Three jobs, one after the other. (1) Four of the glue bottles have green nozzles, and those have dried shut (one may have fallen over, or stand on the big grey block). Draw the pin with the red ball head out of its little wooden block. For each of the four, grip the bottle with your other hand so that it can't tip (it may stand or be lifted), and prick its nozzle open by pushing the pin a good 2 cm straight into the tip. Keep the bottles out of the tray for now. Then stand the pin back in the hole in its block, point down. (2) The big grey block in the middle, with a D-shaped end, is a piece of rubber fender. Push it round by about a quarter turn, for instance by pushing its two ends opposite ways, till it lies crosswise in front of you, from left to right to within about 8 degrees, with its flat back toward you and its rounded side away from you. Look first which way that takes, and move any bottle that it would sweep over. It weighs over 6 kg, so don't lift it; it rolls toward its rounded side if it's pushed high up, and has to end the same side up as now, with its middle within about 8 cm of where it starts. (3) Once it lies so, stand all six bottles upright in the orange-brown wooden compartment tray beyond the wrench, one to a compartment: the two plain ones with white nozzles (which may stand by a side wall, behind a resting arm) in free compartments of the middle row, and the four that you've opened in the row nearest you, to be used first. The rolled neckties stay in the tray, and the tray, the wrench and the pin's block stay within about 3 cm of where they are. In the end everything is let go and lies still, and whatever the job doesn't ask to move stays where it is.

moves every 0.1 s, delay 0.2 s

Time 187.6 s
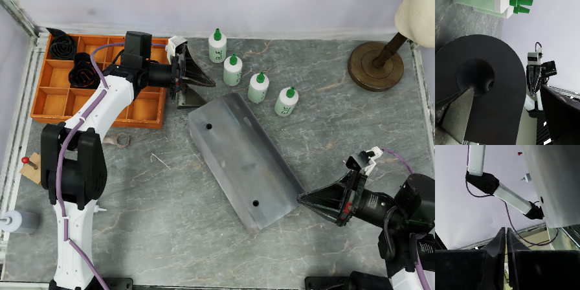C574 R542660273412517545503595470000 L498685341598521498521403513084

R500501502
R500501502
R500502501
R501502501
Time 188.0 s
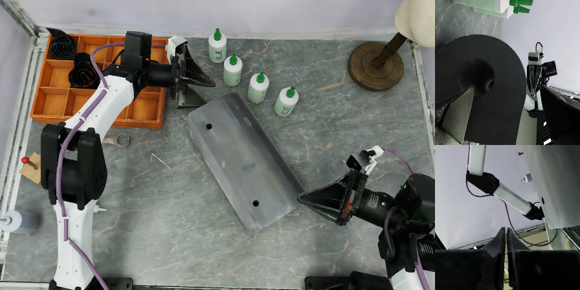C574 R543660273412516545504596472000 L498685341598521498521403513084

R501502501
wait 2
L506500498
L512500496
L517501496
L522500497
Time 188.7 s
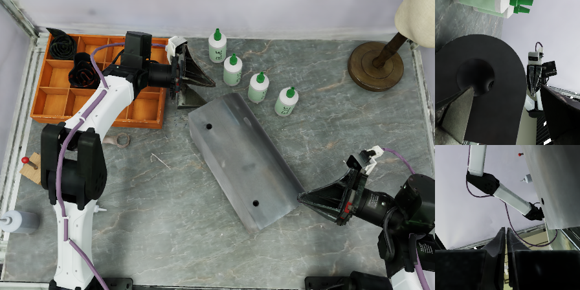C574 R543660273412516545503596472000 L497685340598521498521403514084

L526500496
L526500495
L520500497
L517499498
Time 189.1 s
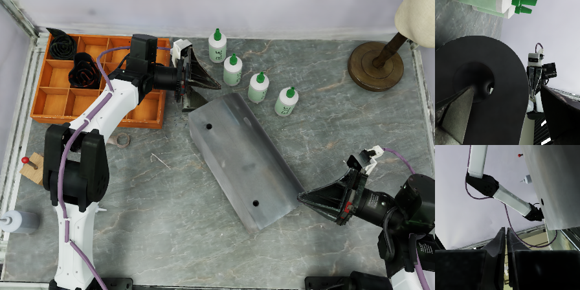C574 R543660273413517546504596472000 L501686339598521498522404515084

L515499499
L515499498
L514499498
L514499497
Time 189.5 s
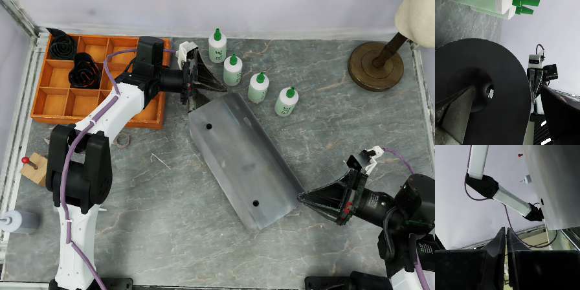C574 R543660273413517546504596471000 L505687338598522498522404515084

L514498496
L514498496
L513498497
L511498498
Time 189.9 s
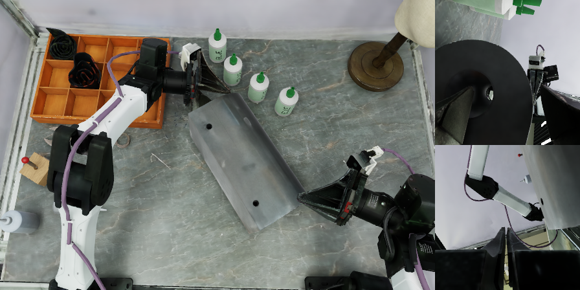C574 R543660273413517545503596471000 L507687337598522499522404515084

L510499498
L509499498
L509499498
L509499498
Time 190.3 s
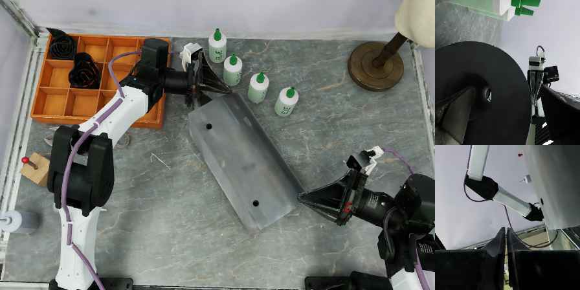C574 R543660273413517545503596471000 L507687337598522499522403515084

L508500498
L505500498
L503500499
hold
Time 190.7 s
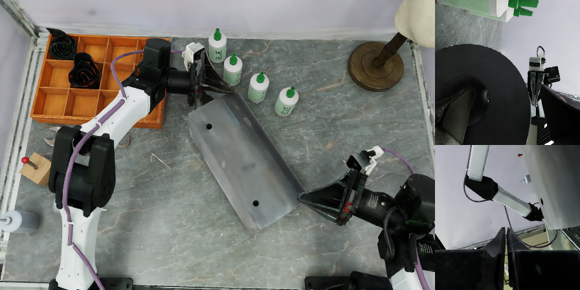C574 R543660273413517545504596471000 L509686337598521499521403513084

hold
L500501499499500500460
L500501499499500500460
L500501499499500500460
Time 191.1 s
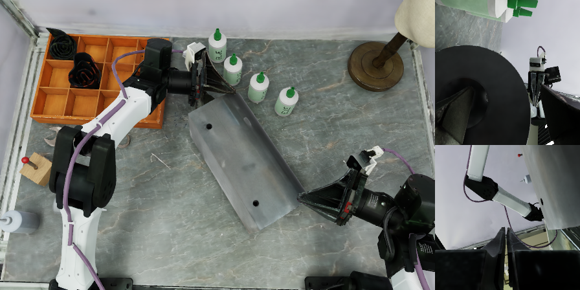C574 R543660273413517545504596471000 L510686337598521499521403513073

L500499499499500499460
L499499499499500499460
L500499499499500499460
hold
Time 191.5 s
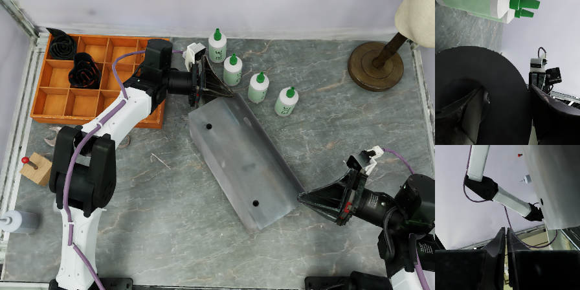C574 R543660273413517545504596471000 L510687337598522500522403513057

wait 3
L496485502503501497490
L493472504506502495490
L493472504506502495490
L494473504506502495490
L494473504506502495490
L494473504506502495490
L494473504506502495490
L494473504506502495490
L494474503506502495490
L496474502506502495490
L497474501506502495490
L497475501506502495490
L497475501506502496490
L497476501506502496490
L498476501506502496490
L498477501505502496490
L496475498505504495490
L495474495504505494490
L494472493503507493490
L493470490503508492490
L492468487502510492490
L491467485501511491490
L490465482501513490490
L489463479500514489490
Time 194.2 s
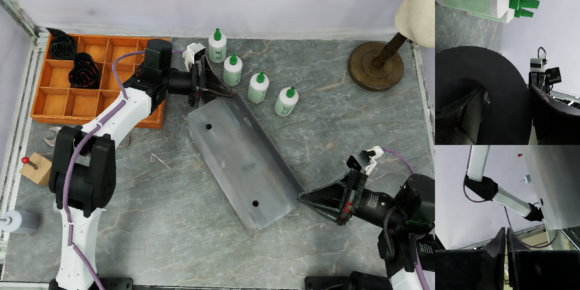C574 R543660273413517545504596471000 L510687337598522500522403512057

L488461477499515488490
L488460475498516487490
L488460474498515487490
L488461474498515488490
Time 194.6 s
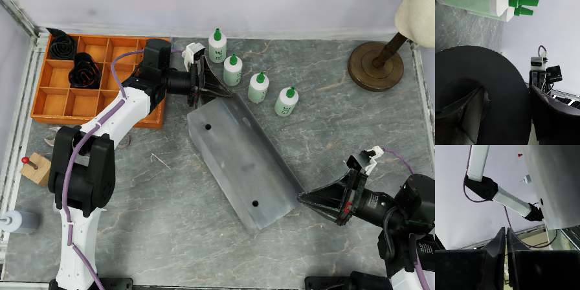C574 R543660273413517545504596471000 L509687336598522499522403511056

L487462474498514488490
L486462473498514488490
L486463472498513488490
L487464472497512489490
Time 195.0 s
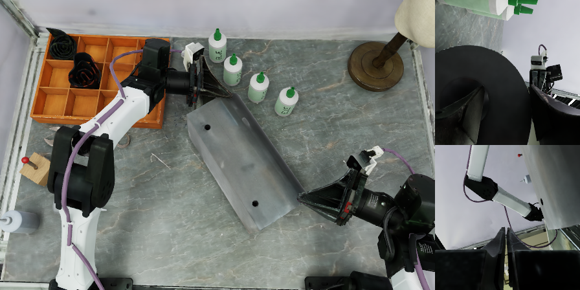C574 R543660273413517545504596471000 L508686336598521499521403511056

L487464472497512489490
L490465473497512489490
L492465473497511489490
L492466473497511490490
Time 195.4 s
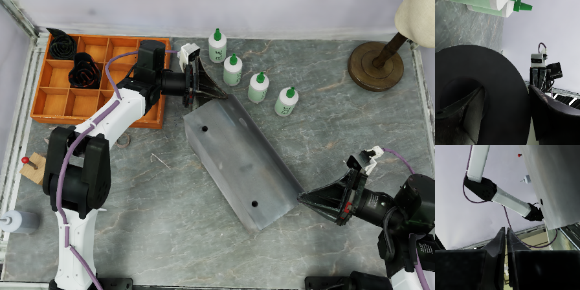C574 R543660273413517545504596471000 L506686336598521500521403510055

L493466472497511490490
L495467472498511490490
L495467472498511490490
L496467472498511490490
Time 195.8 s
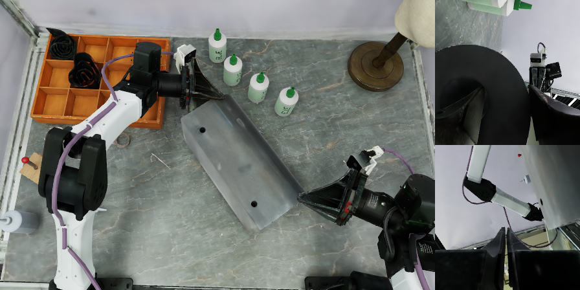C574 R543660273413517545504596471000 L503686335598520502520403510055

L498467472498512491490
L498468472498511491490
L499468472498511491490
L498469471498511491490
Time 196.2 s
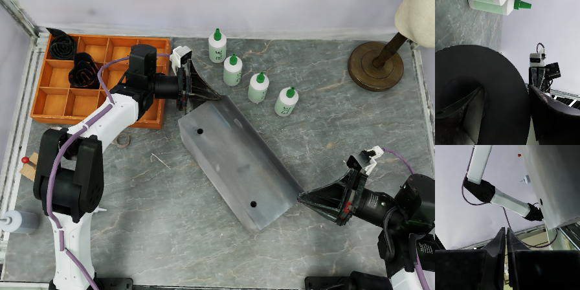C574 R543660273413517545504596471000 L502686335598520503519402511055

L500469472498511491490
L501469472498511491490
L501470471498511492490
L502470471499511492490
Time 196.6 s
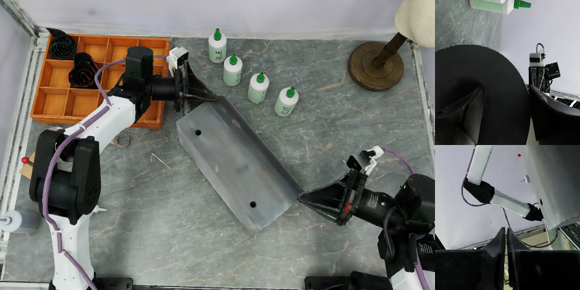C574 R543660273413517545504596471000 L500686334598519505519402511054

L502470471499511492490
L503471471499511492490
L504471472499511492490
L505471474499511492490
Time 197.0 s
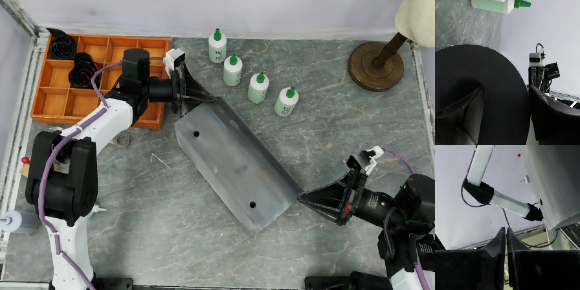C574 R543660273413517545504596471000 L498686333598519507518402511054

L505471475499512492490
L505471475499512492490
L506471475499512492490
L506471475499512492490
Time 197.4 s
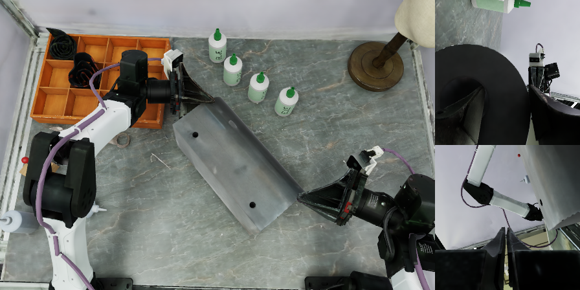C574 R543660273413517545504596471000 L498686333598519507518402511054

L506471476499512492490
L506471476499512492490
L506471476499512492490
L502470475501512491490
L497468473502513490490
L497469473503512491490
